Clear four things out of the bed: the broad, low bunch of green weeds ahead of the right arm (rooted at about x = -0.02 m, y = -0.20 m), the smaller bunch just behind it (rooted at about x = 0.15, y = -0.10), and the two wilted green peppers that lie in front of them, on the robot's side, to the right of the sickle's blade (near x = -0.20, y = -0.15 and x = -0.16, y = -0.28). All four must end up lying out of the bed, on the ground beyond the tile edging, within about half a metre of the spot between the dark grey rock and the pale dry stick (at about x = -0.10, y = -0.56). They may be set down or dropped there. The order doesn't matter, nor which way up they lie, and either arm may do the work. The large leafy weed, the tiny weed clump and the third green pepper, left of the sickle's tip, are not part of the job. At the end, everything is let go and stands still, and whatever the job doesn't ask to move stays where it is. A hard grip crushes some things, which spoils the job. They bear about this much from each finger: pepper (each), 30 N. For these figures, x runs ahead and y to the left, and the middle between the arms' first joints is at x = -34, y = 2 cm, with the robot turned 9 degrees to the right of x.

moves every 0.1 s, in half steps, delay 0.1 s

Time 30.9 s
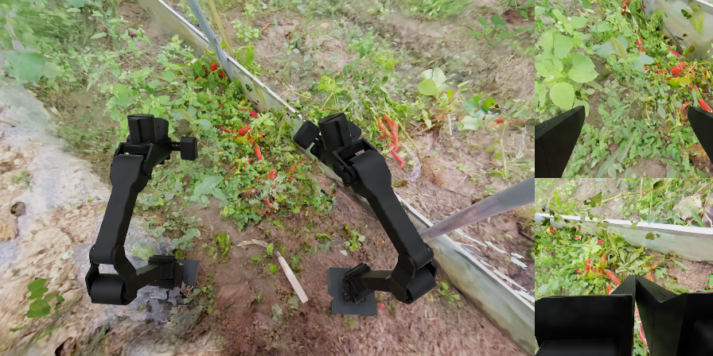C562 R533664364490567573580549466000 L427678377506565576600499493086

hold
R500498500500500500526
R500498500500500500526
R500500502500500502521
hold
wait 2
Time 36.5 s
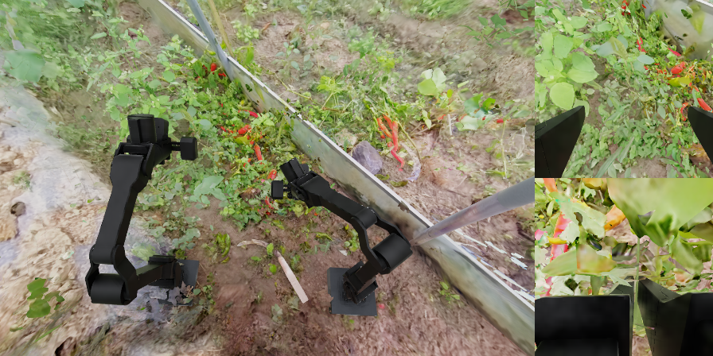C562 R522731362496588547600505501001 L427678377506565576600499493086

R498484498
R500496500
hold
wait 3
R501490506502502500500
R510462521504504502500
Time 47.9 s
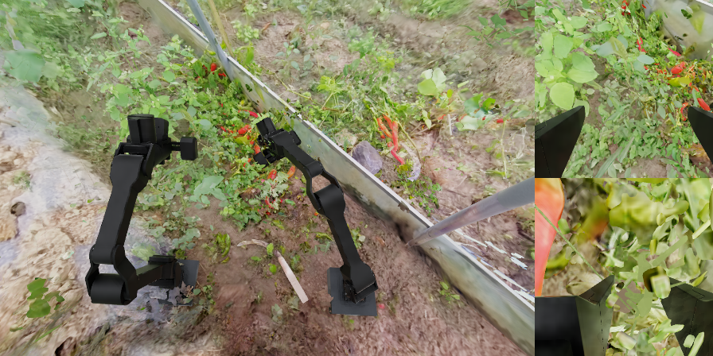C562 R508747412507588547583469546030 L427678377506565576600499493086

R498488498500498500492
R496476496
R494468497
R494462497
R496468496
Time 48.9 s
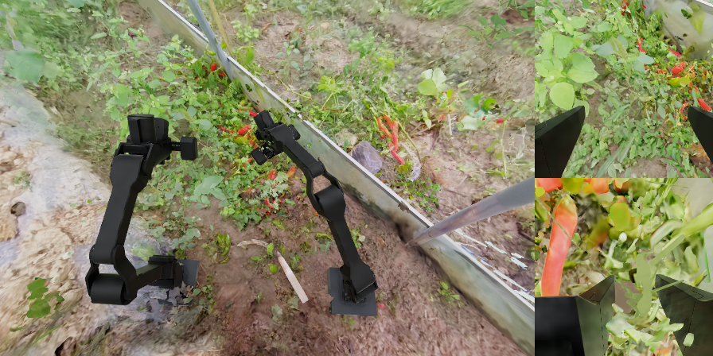C562 R506737411507588547582469548030 L427678377506565576600499493086

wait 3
R502480498502502500490
R503428492508502503490
R512364481515502509490
R521310464519502514490
R533284441523502516490
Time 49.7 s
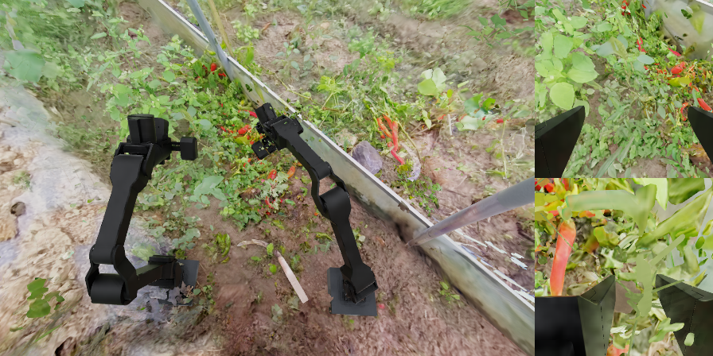C562 R507724410505586551583468545029 L427678377506565576600499493086

R543282420525502516490
R552298407523502516490
R554332405519502514490
R549374417517502511490
R531426445511502507490
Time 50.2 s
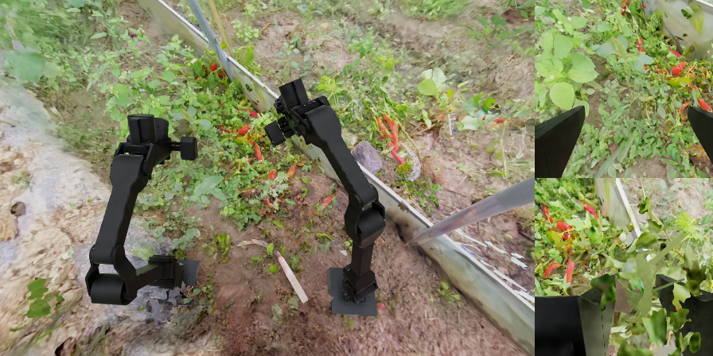C562 R517672392495574568588472537029 L427678377506565576600499493086

R512474477
R502496496
hold
hold
hold
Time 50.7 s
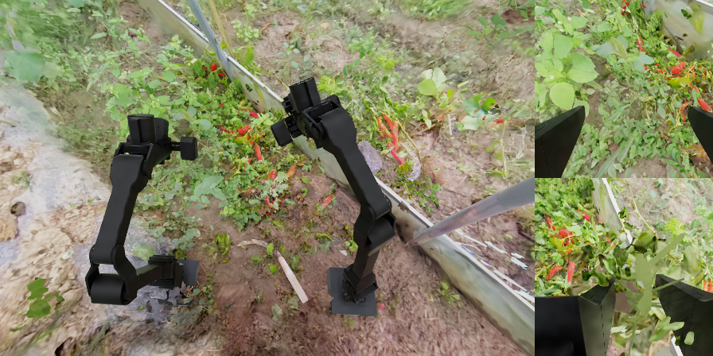C562 R521662385494570571590473535029 L427678377506565576600499493086

hold
R508506505500502500490
R536516521500512500490
R576532540498524500490
R617548552498534500490
R653562555498542502490
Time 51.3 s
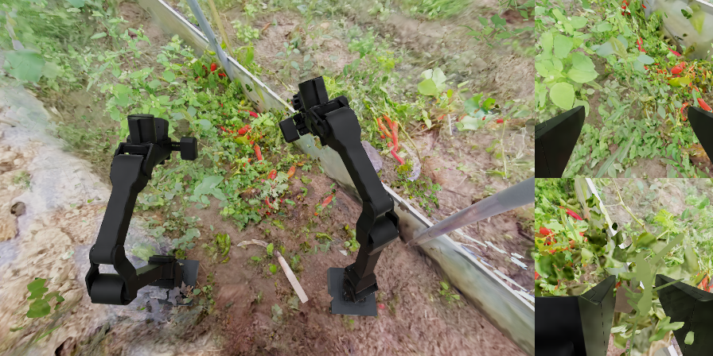C562 R532667390501571571593473525029 L427678377506565576600499493086

R687574548500550502490
R711584528500556502490
R727592500500558502490
R732598470498560502490
R724600442500560504490
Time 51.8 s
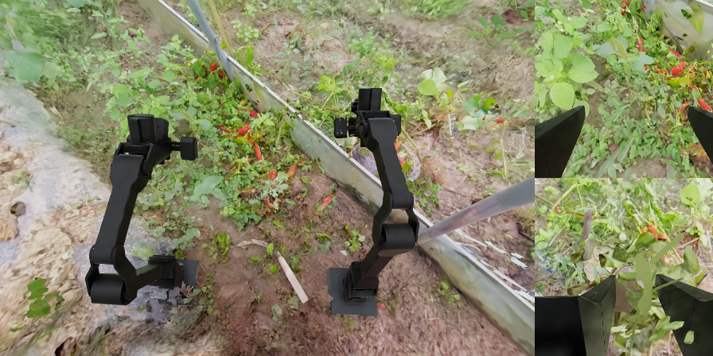C562 R582688396532572562595474481029 L427678377506565576600499493086

R705596416500558504490
R680588398500554502490
R647578395500546502490
R614566402502538502490
R579548421502528500490
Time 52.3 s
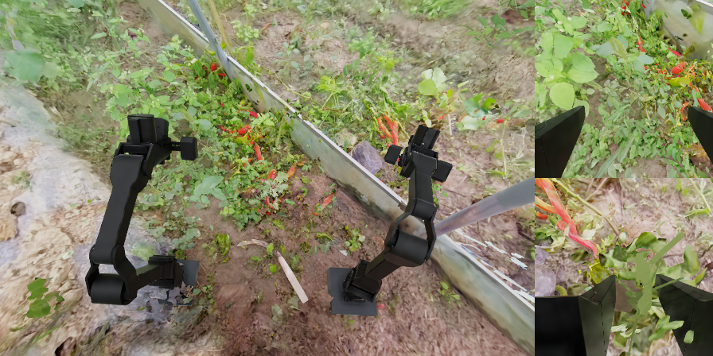C562 R628711373554573542577476441029 L427678377506565576600499493086

R544526450500518500490
R516508480500508500490
hold
hold
hold
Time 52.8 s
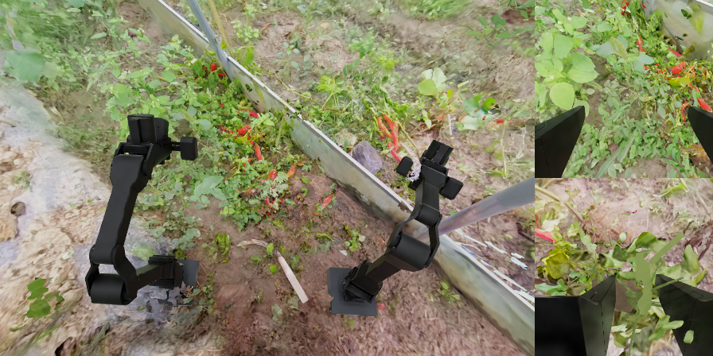C562 R636716365558573536570477433029 L427678377506565576600499493086

hold
R500500500500500500540
R500498500500500500540
R500500500500500500532
R500498500500500500510
hold
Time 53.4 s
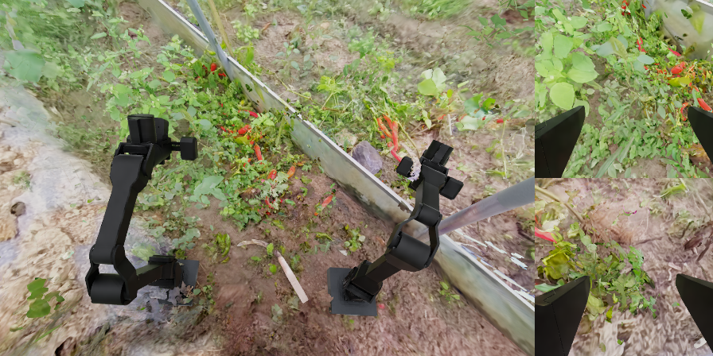C562 R636715365558573536570477432072 L427678377506565576600499493086

hold
hold
hold
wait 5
R492494505502498500500
R469480517504496504500
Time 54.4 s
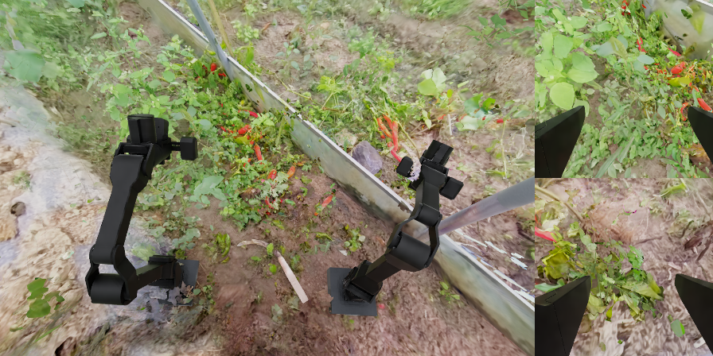C562 R636715365558573536570477433070 L427678377506565576600499493086

R439460532509494507500
R407438540513492513500
R383422538516490517500
R360410530518488519500
R345406514518486521500
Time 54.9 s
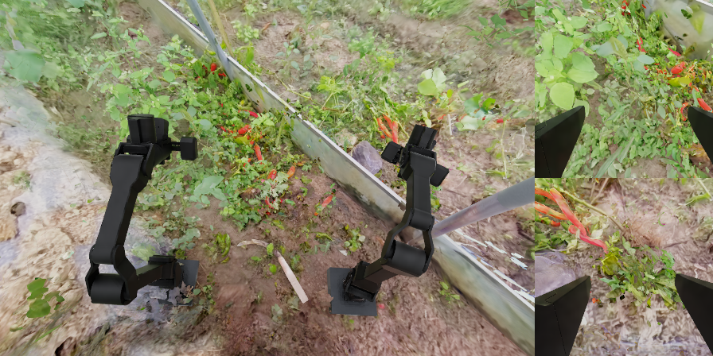C562 R615701373549574546576490436070 L427678377506565576600499493086

R341404492516486523500
R345406469512486525500
R355412450510486527500
R374422437508488525500
R398434433506490522500
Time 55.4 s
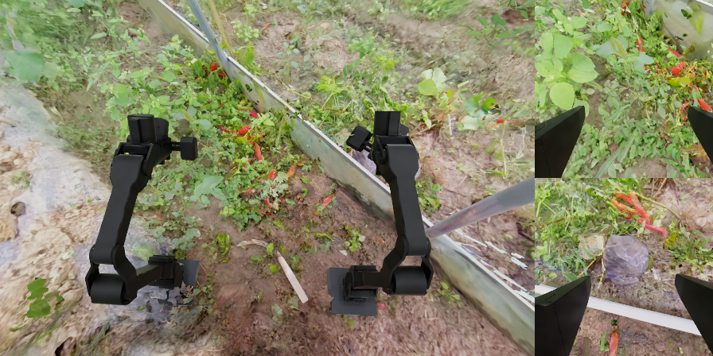C562 R577678368528575560583513445070 L427678377506565576600499493086

R422446435506490518500
R447460446503492514500
R469478467501496508500
R489492487
hold
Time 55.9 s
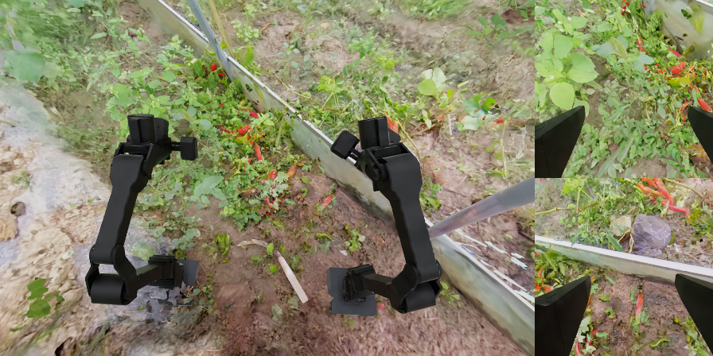C562 R561667356515576563583525450070 L427678377506565576600499493086

hold
hold
hold
hold
hold
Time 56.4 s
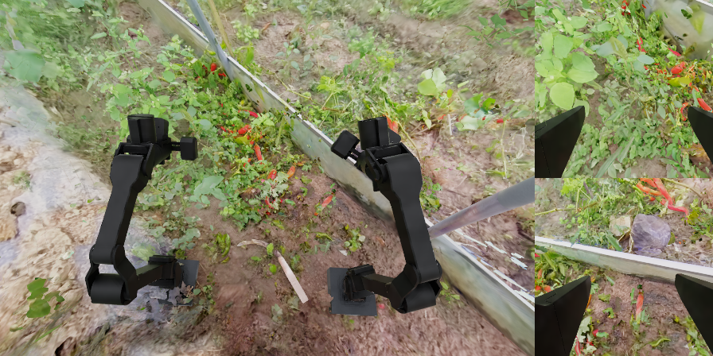C562 R561667355515576563583525450070 L427678377506565576600499493086

hold
hold
hold
hold
hold
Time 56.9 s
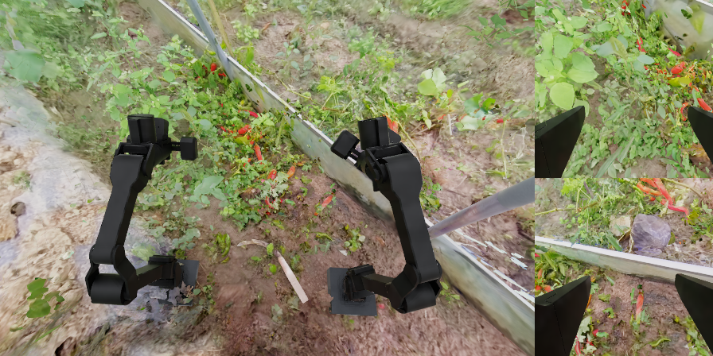C562 R561667355515576563583525450070 L427678377506565576600499493086

hold
hold
hold
hold
hold
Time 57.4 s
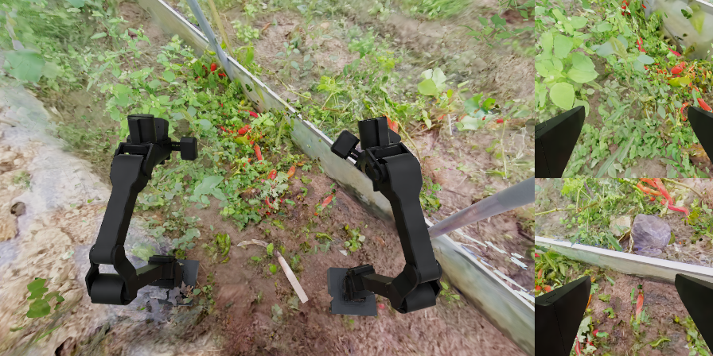C562 R561667356515576563583525450070 L427678377506565576600499493086

done
